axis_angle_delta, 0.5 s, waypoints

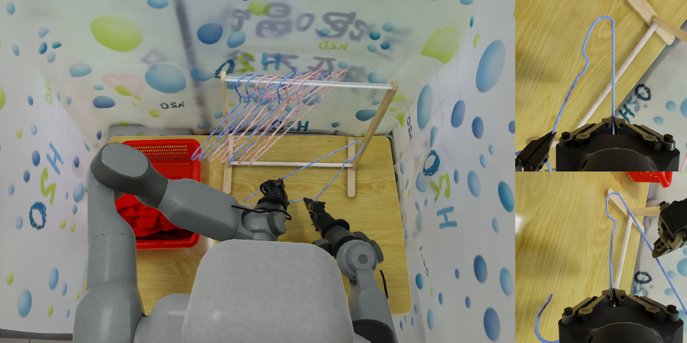R 429 -149 127, 68 34 -64, 58 27 77, 4. L 474 -73 163, 70 -17 -69, 64 58 51, 4. Camera 12 -29 1352, 38 2 -93, 5 -100 0

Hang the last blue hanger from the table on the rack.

right rotation: -0.45 0.20 -0.87 0.7; gripper: 0.0
left position: 0.2 0.0 0.0; rotation: 0.11 0.33 -0.94 0.2; gripper: 2.0
